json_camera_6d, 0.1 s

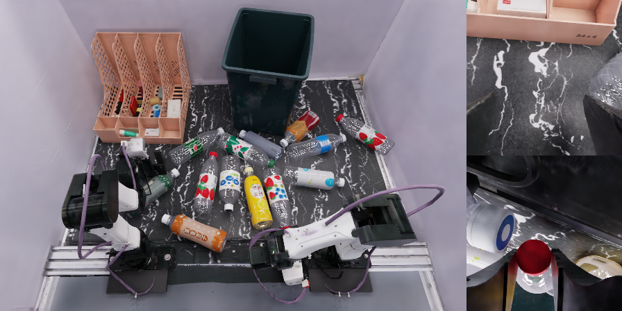R 176 246 921, 28 13 95, -92 33 22, 30. L -302 13 1051, 5 -65 76, 99 -5 -11, 89. Camera 954, -2 -51 -86
{"right": {"position": [0.176, 0.246, 0.921], "rotation": [0.284, 0.935, -0.214, -0.918, 0.329, 0.221], "gripper": 0.030}, "left": {"position": [-0.302, 0.013, 1.051], "rotation": [-0.111, -0.758, -0.643, 0.993, -0.052, -0.109], "gripper": 0.089}}

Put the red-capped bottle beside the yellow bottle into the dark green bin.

{"right": {"position": [0.169, 0.229, 0.882], "rotation": [0.284, 0.935, -0.214, -0.918, 0.329, 0.221], "gripper": 0.000}, "left": {"position": [-0.302, 0.012, 1.051], "rotation": [-0.111, -0.758, -0.643, 0.993, -0.052, -0.110], "gripper": 0.089}}
